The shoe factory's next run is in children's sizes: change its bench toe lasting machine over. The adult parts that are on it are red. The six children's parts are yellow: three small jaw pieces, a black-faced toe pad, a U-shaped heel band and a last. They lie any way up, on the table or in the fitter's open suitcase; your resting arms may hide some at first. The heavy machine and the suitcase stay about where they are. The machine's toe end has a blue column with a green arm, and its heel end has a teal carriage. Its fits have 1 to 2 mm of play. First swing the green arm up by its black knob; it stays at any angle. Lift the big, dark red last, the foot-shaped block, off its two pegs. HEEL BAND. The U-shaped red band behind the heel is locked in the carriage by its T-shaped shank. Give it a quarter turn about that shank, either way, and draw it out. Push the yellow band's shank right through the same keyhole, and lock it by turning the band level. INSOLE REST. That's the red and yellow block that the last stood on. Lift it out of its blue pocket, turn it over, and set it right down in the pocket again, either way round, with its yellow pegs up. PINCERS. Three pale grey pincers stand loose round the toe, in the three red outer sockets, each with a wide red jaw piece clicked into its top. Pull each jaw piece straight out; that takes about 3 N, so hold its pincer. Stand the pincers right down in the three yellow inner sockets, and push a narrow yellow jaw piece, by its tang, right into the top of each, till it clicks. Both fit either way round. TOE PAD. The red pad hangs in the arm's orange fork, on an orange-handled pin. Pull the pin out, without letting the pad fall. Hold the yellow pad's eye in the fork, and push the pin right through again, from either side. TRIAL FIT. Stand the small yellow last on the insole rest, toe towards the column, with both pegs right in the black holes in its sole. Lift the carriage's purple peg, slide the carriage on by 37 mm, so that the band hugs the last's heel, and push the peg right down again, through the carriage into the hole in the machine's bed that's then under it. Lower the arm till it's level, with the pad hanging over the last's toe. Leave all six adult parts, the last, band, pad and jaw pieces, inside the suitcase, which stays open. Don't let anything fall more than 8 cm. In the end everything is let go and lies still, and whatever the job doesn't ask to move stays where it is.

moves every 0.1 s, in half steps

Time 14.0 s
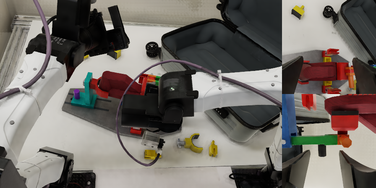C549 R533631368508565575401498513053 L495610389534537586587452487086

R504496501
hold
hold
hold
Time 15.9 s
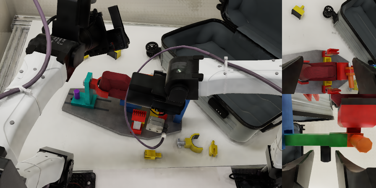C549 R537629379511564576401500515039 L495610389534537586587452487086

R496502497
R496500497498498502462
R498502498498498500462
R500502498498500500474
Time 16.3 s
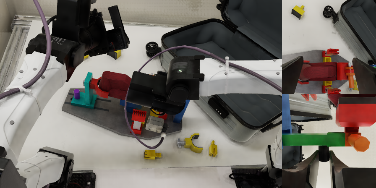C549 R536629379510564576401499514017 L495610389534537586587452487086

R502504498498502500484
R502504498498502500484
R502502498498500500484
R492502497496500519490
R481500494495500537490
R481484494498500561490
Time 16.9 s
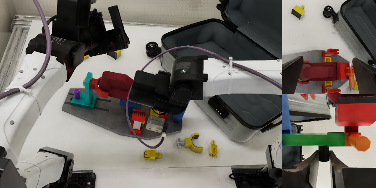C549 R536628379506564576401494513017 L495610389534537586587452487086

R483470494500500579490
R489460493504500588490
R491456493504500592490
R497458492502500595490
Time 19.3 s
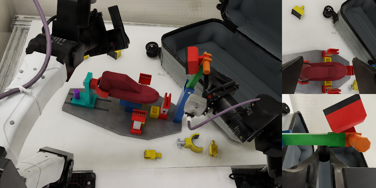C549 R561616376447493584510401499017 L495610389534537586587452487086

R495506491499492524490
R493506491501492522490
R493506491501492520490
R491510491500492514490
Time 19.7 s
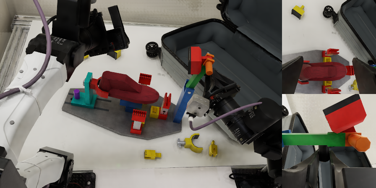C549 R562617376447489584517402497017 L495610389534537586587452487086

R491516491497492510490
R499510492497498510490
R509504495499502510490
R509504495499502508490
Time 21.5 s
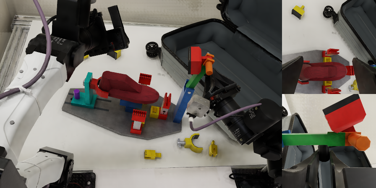C549 R562617376447487584518402497017 L495610389534537587587452487086

R503502490499506506522 L416516503498474512500
R501500480499508506500 L385524503496464517500
R497500464499506506500 L361522500496456517500
R498498458501506506500 L348518496496452517500
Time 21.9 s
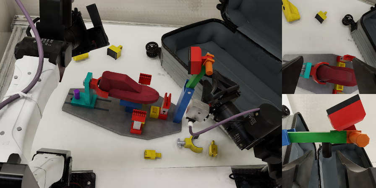C549 R562618372448488584518402497040 L477612391513540591589456506086

R497494464501502508500 L347510486496452517500
R498490472501500508500 L350506477498452514500
R498496482494502503500 L373504472498458512500
R494506485489504495500 L395502469497464510500
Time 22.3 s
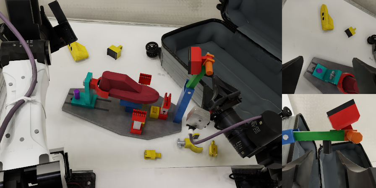C549 R561618368447488584519402497040 L455612389488540591587460530086

R489526475487504479500 L428500477499476508500
R483540466488502467500 L449498482499484506500
R476544455491496459500 L472498490499494506500
R477544449492492455500 L487500494
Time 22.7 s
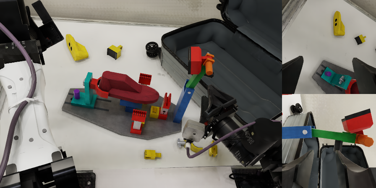C549 R559625362444502583501400503040 L445612386476540588583461541086

R477534445494488454500 L497498496
R474528443496484456500
R468534440492476453500
R461544436489470449500
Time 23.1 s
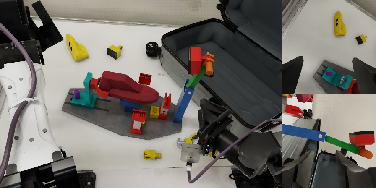C549 R555629353437517576478403503040 L445612386475540588583462541086

R459546435481468450508
R461546433473468449508
R467546434459472451510
R473546435447478450505
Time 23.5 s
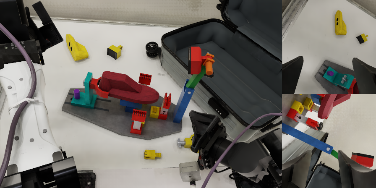C549 R550634344434541563455411509049 L445612386476540588584463540086

R473542433431488455508
R472540429419496454505
R467530434410508461507
R464518438405518468500
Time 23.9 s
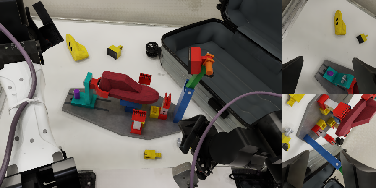C549 R544637336443571542439430537057 L445612386476540588584463539086

R451506448404528476507
R440494455403534483505
R424482474404540492507
R414472489405544500500
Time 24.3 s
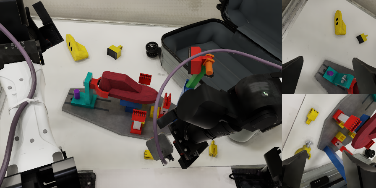C549 R535634335453587517447457573065 L445612386476540588584463539086

R402462519411546510500
R390454541415548515500
R389450575424550524500
R388448601431552529500
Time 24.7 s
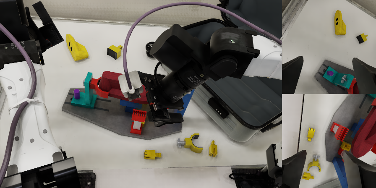C549 R521627347448586500474484595066 L445612386476540588584463539086

R400452626448548533500
R404454642461544537500
R423470633476536533500
R434480624486530530500
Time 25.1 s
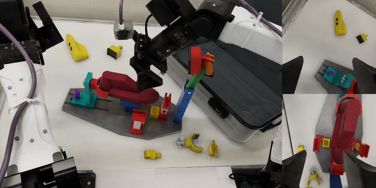C549 R513623370438579502502499600066 L445612386476540588584463539086

R444506594495524521500
R449524573502518514500
R449540543503510508500
R449550529505506505500
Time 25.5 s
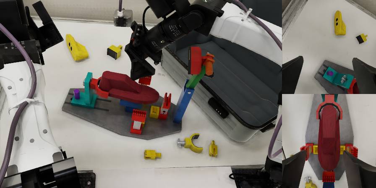C549 R510624379436576506511501599066 L445612386476540588584463539086

R458558522502504502500
R465564513502502498500
R469548508
R469532508
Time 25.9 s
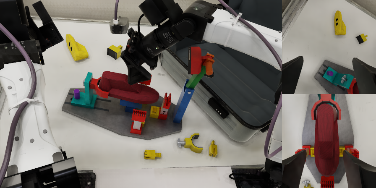C549 R509631381438578508513501599066 L445612386476540588584463539086

R469520506
R469518508
R471518508
R471518506
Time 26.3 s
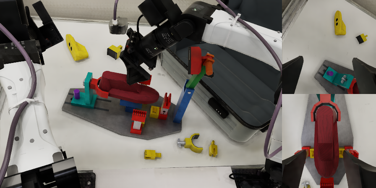C549 R508632381437577508513500599066 L445612386476540588584463539086

R474518505
R482510502
R492498503
R498492502
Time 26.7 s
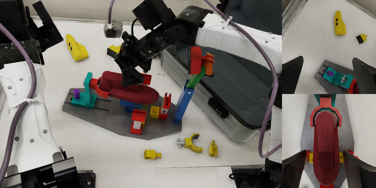C549 R505634381437577508513500599066 L445612386476540588584463539086

R500492502
R502494500
R504494499
R504494499
R504494499
R504494499
R502494500
R502496500
R502494500
R502496500
R502496500
R496504501
R490510501500500502500
R486522502500500502492
R480534503500500502492
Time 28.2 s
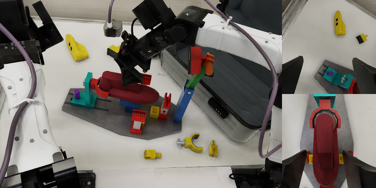C549 R505634382436576509513500599065 L445612386476540588584463539086

R484546500498500500488
R488552498497500496493
R490546497497500496495
R490536497
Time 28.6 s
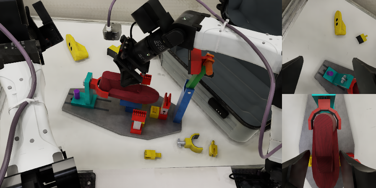C549 R504637382436576509514500599053 L445612386476540588584463539086

R490532497
R492532497
R492532497
R494530497
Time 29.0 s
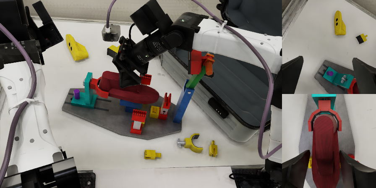C549 R503638382435576509513500599053 L445612386476540588584463539086

R496524499
R498512498
R500498500500500500460
R500494500500500502460
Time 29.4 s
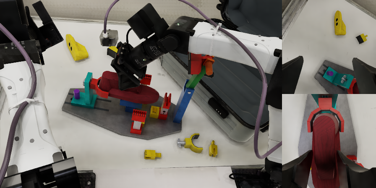C549 R503642382437577508513500599037 L445612386476540588584463539086

R500494500500500502460
R500494498498498500470
R500494498498498500470
R500494498498498500470
R507476493498498498490
R517460488495498495490
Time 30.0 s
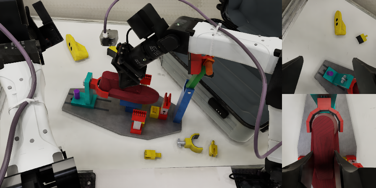C549 R503642382438578508514500599031 L445612386476540588584463539086

R517444488495498495490
R515430490495498495490
R511426491
R505426493498496502490
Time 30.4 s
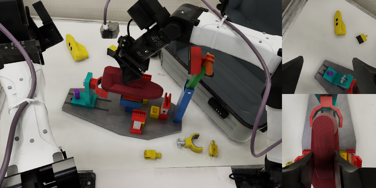C549 R504634381440580507514502599031 L445612386476540588584463539086

R507422507501490510490
R509418521504484518490
R533402552511480523490
R557388581520480528490
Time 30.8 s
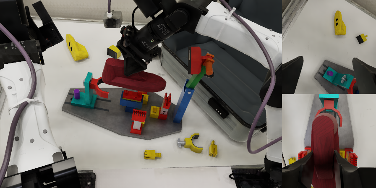C549 R506627383437578503508503600031 L445612386476540588584463539086

R594412601523482521490
R616434602524482515490
R632442583524480511490
R638448565523478509490
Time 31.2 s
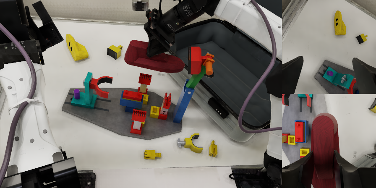C549 R524624402436576507507497600031 L445612386476540588584463539086

R641458548521476507490
R644466538521476507490
R647478525519478506490
R647484515517480506490
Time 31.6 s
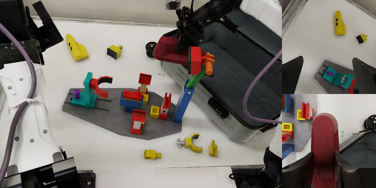C549 R547626411437578508503493600031 L445612386476540588584463539086

R645490501513480506490
R642494489511480509490
R640504474507482509490
R636510462506484511490
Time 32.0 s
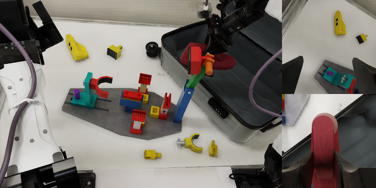C549 R572631413439579507502493600031 L445612386476540588584463539086

R627520451502490512490
R618526448500494514490
R592538462504498514490
R568548477506500513490
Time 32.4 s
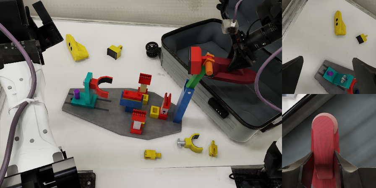C549 R592639408438579506505497600031 L445612386476540588584463539086

R533560490508500513490
R508566503508498511490
R495560505508498511490
R491552505507498509490
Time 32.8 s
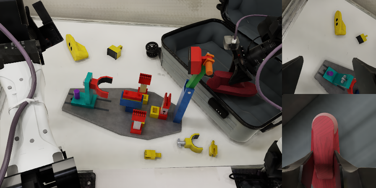C549 R598653405439579506507498600031 L445612386476540588584463539086

R492546503503498510490
R492544497499498508490
R493536493497498508490
R492530485495500507490
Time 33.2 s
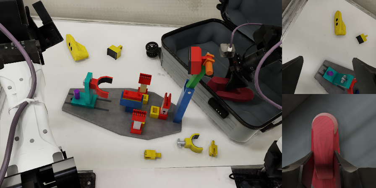C549 R598660405439579506507498600031 L445612386476540588584463539086

R494516487495500507490
R492506489495500507490
R493500491497498506490
R493498491497500506490
